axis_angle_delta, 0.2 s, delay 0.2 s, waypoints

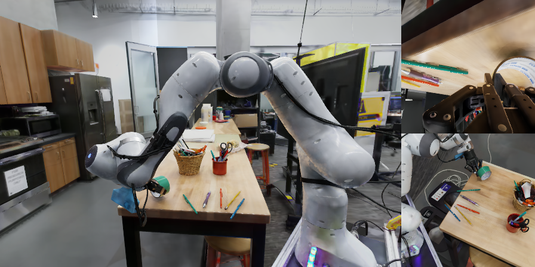R 545 145 47, 1 -76 -65, 100 0 2, 8. Camera -63 636 440, 62 -76 -19, -78 -63 -1

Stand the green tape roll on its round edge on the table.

position: 0.3 -0.1 -1.2; rotation: -0.79 0.60 -0.15 2.3; gripper: 0.0
